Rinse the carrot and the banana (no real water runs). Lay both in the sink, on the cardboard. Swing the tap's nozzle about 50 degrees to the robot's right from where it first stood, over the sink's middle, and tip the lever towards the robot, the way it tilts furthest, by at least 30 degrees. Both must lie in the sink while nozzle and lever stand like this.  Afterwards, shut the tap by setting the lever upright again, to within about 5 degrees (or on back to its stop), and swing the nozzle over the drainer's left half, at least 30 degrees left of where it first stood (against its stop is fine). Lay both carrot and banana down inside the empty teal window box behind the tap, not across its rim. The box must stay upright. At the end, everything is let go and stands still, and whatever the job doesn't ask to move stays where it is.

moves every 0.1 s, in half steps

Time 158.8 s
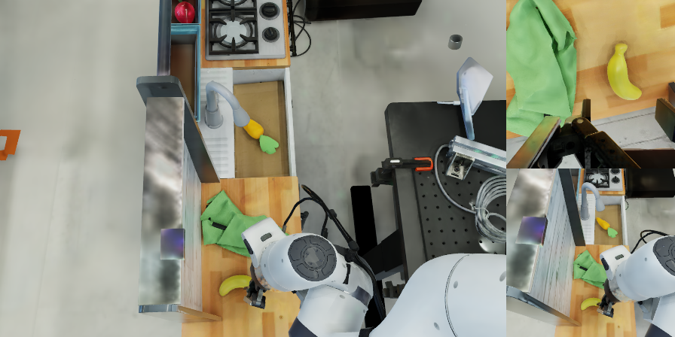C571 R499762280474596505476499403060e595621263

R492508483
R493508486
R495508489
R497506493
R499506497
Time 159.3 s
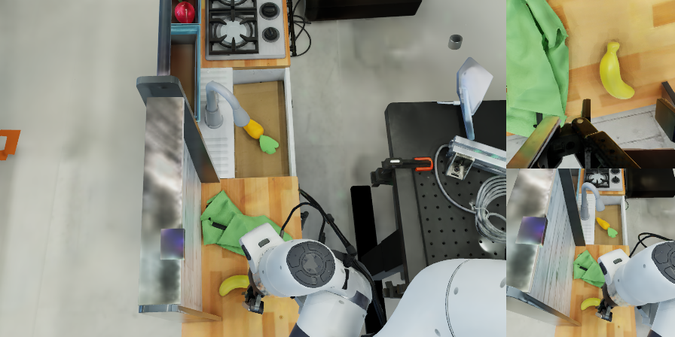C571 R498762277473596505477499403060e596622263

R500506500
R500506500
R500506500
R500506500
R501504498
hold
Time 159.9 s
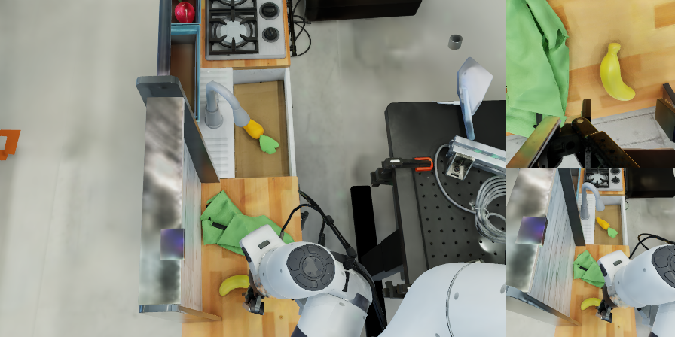C571 R498763277473596506478500402060e596623262

hold
hold
hold
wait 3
R494516501500486500486
R488532504500472500486
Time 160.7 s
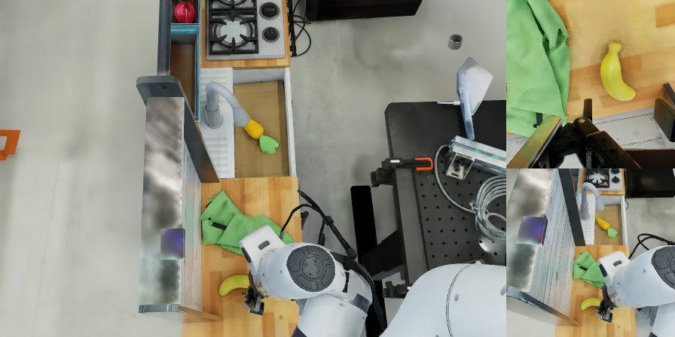C571 R498763277473596506480501402054e595624262

R479554505500456500488
R471568507497448501500
R466576508499452502500
R462574506498460503500
R464568500499468504500
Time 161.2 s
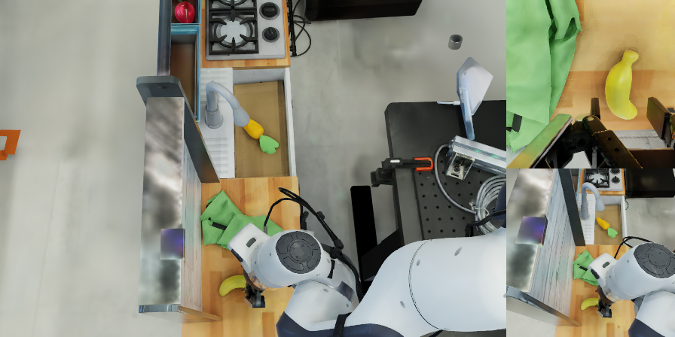C571 R495774279474597499504500400046e589631270

R471548493499478504500
R476542489499484504500
R479534488499488504500
R481532489499490504500
R481530492499492504500
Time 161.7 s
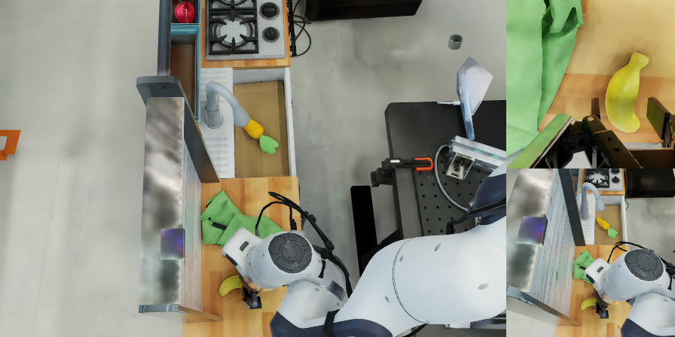C571 R493781278474597498510500400046e587638272

R483528496499494504500
R483526496499494504500
R485524497498494503500
R485520497
R488516497
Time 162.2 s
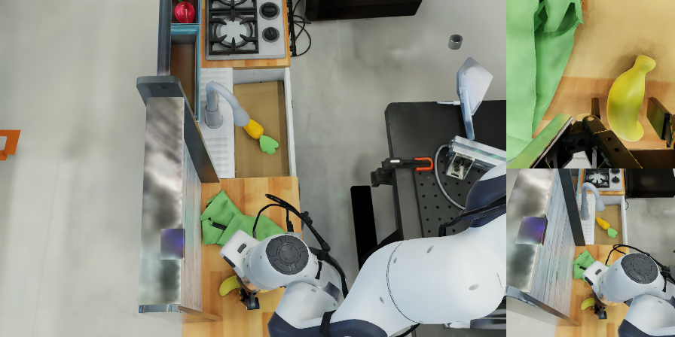C571 R492785278473596498510501401046e586643273

R488512497
R491508496499496502460
R492506494499496502460
R493504496499496502460
R495504497499496502465
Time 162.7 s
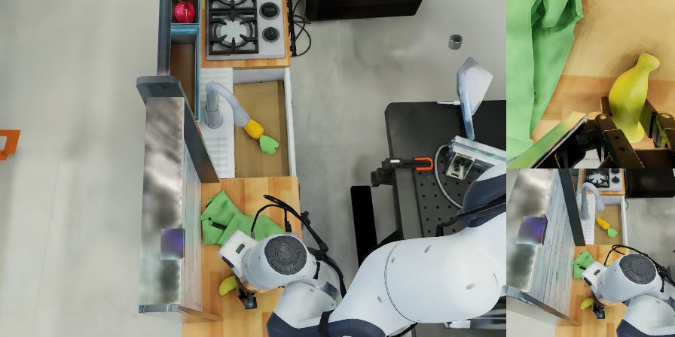C571 R491786278473596498511501401027e586644273

R497504498499496502472
R497504498499496502474
R498504499499498502474
R499504497499498502474
R501504498
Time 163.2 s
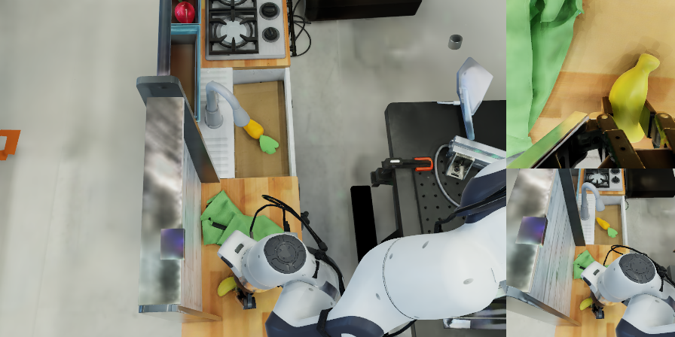C571 R490786278472596497512500401026e585644274

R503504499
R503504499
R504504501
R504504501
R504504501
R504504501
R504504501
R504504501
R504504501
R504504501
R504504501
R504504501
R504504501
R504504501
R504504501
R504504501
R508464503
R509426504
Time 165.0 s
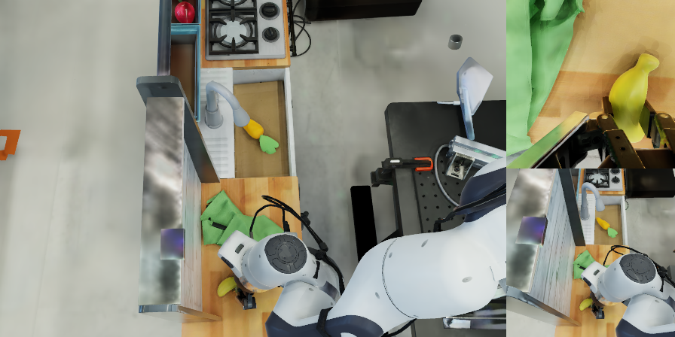C571 R490786278472596497512500401026e585643275

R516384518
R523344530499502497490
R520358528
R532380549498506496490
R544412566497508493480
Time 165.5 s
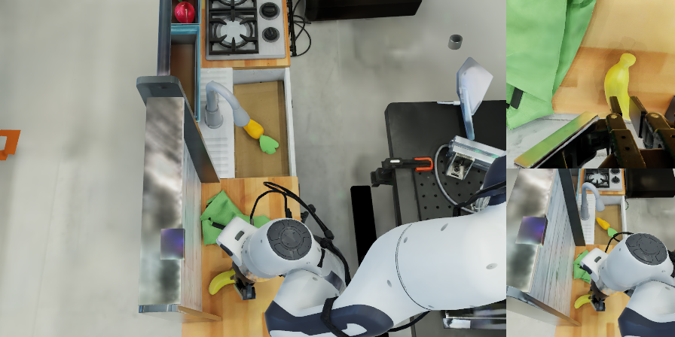C571 R490771283471596497511500401008e586631276

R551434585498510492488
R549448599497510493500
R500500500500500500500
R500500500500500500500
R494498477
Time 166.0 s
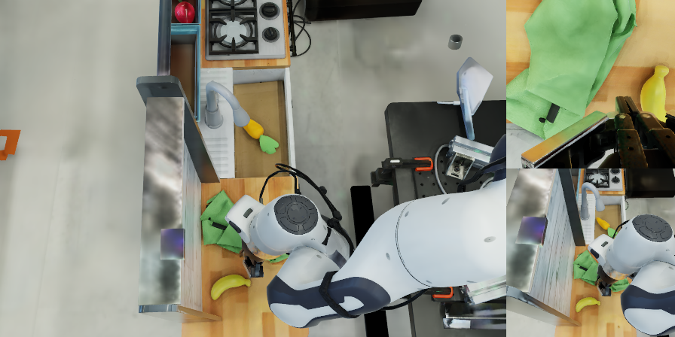C571 R495772292474597498509500400000e586627280

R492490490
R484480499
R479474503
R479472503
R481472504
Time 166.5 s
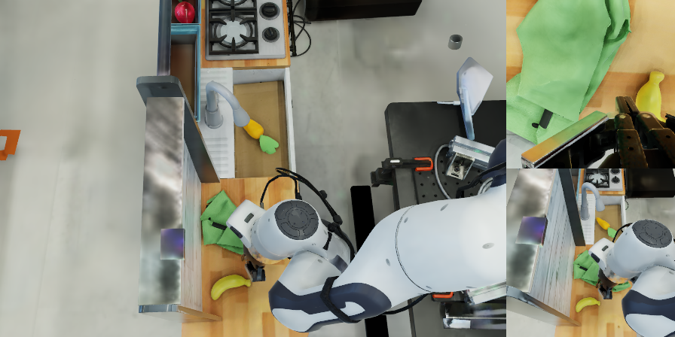C571 R495773290475597498510501401000e586628279

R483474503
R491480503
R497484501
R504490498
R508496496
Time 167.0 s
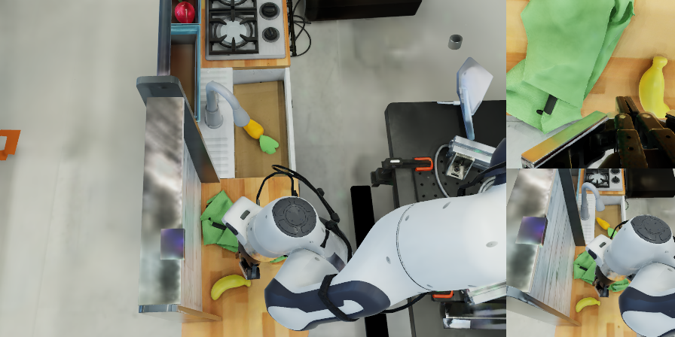C571 R493770291472596498509501400000e586627279

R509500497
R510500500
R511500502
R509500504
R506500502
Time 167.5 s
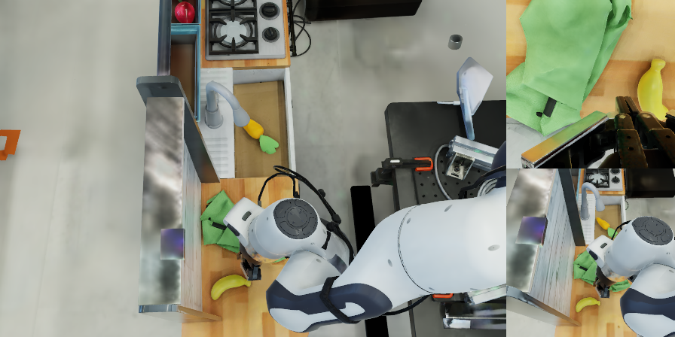C571 R494770291473596499508501400000e586627278

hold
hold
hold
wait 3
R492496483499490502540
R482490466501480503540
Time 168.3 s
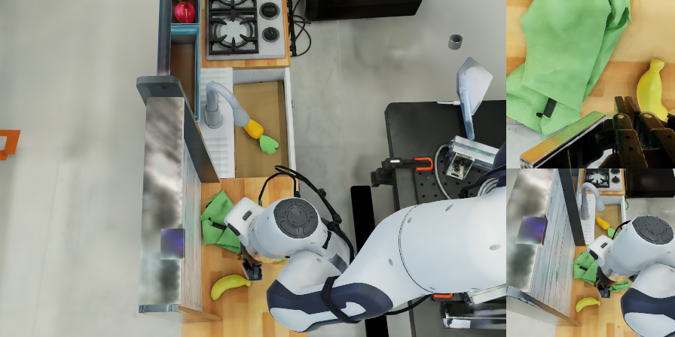C571 R494769290473596498509501400006e587626278

R475488454499472504540
R472488449499468504540
R471490454498470506539
R471494464499472504531
R475498476499478504523
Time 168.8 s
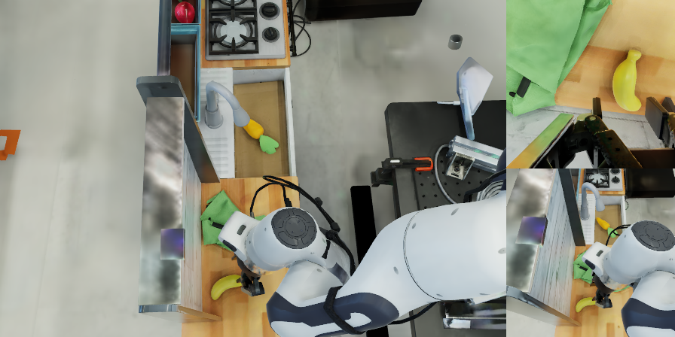C571 R492767283472596494522501403047e587625278

R475500483499482504515
R477500484499482504507
R475500483499482504500
R475498480499482504500
R473498479499482504500
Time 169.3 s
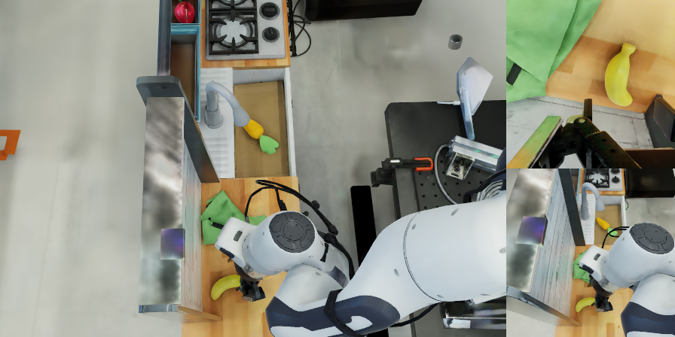C571 R490766280471596493529502404058e587625278

R477500484499484504500
R480502491498488503500
R482502495498490503500
R482504498498492503500
R482502498498492503500
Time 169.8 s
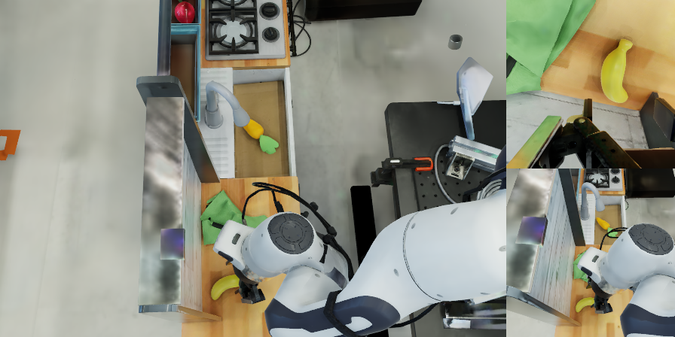C571 R490766279471595492532502405058e587625278

R482502498498492503500
R484502499501494503500
R487504501
R493506500
R498508496
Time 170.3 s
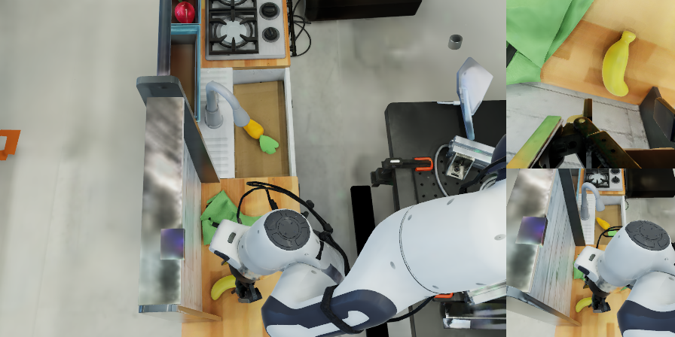C571 R487765278470595490535501406058e586625280

R499510497
R500508500
R499506502
hold
hold
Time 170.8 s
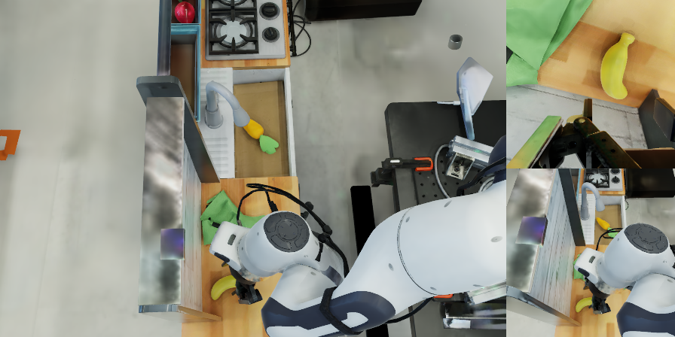C571 R488766278470595490535501406058e586626280

R499498502
R501496503
R501498503
R501498503
R501498503
R502498504
R502500504
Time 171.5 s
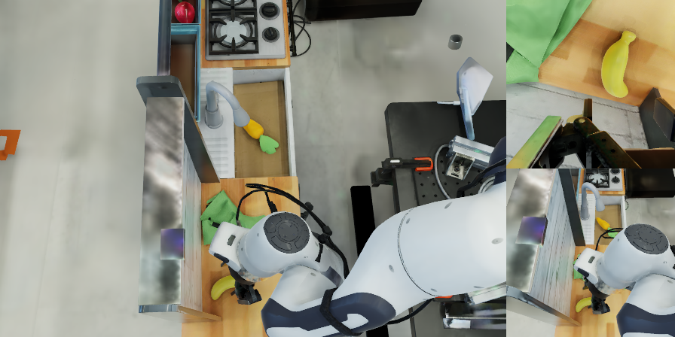C571 R487766278470595491535502406058e586627280

hold
hold
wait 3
R504530498498504499488
R506556499498504496488
R504558498498504496490
